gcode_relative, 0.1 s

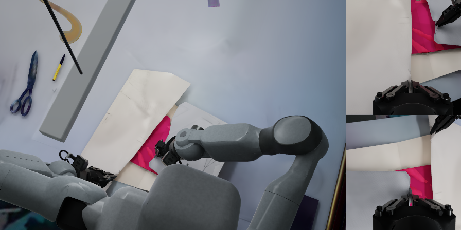R 296 146 70, -1 37 -93, 27 89 36, 9. L 167 272 53, 35 -36 -86, -29 -92 27, 9. Camera -33 -34 1542, 32 12 -94, 34 -94 0

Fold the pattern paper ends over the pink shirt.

T1 G91 G1 X0.1 Y1.2 Z-4.4 A0.4 B-0.3 C-0.2 S0.0
T2 G91 G1 X0.0 Y0.7 Z-3.4 A0.1 B-0.1 C0.0 S0.0
